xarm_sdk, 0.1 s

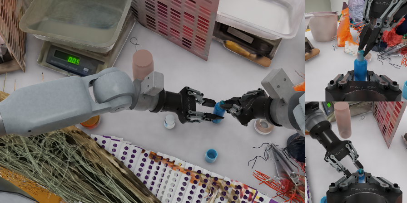R 541 -151 103, 15 59 -79, 97 -24 0, 14. L 544 -146 45, 46 -78 -42, -86 -51 0, 29. Camera 110 -203 952, 37 22 -90, 51 -86 0
right.set_servo_cartesian([541.3, -151.2, 102.7, 179.8, -37.4, 76.0])
right.set_gripper_position(118)
left.set_servo_cartesian([544.1, -146.1, 44.8, 180.0, -65.1, -59.4])
left.set_gripper_position(246)

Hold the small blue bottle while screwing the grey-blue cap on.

right.set_servo_cartesian([539.1, -151.8, 100.7, 179.7, -37.3, 66.6])
right.set_gripper_position(0)
left.set_servo_cartesian([543.9, -146.1, 44.6, 179.9, -65.1, -59.4])
left.set_gripper_position(135)
